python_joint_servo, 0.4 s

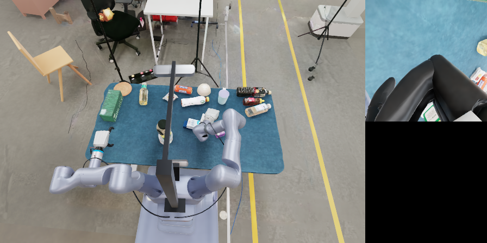R joints 84 -74 15 -105 35 83 -48, 458 -200 155, 11 32 -94, 95 -32 0, 61, tips -22 88 126, -37 139 142, -32 79 89, -45 82 71, -59 81 57. L joints -3 -66 -5 -92 90 82 6, 321 416 173, 45 -28 -85, 88 -5 48, 92, tips -1 76 137, 13 156 144, 18 81 91, 33 83 75, 50 82 65. Camera -190 -37 1274, 50 0 -87, 0 -100 0
right.servo_j([1.468, -1.286, 0.259, -1.839, 0.604, 1.447, -0.834])
right.gripper.move(0.061)
right.move_thumb(-0.022, 0.088, 0.126)
right.move_index(-0.037, 0.139, 0.142)
right.move_middle(-0.032, 0.079, 0.089)
right.move_ring(-0.045, 0.082, 0.071)
right.move_little(-0.059, 0.081, 0.057)
left.servo_j([-0.053, -1.150, -0.096, -1.597, 1.563, 1.426, 0.109])
left.gripper.move(0.092)
left.move_thumb(-0.001, 0.076, 0.137)
left.move_index(0.013, 0.156, 0.144)
left.move_middle(0.018, 0.081, 0.091)
left.move_ring(0.033, 0.083, 0.075)
left.move_little(0.050, 0.082, 0.065)

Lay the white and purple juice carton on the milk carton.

right.servo_j([1.585, -1.415, 0.314, -1.658, 0.680, 1.444, -0.905])
right.gripper.move(0.017)
left.gripper.move(0.097)
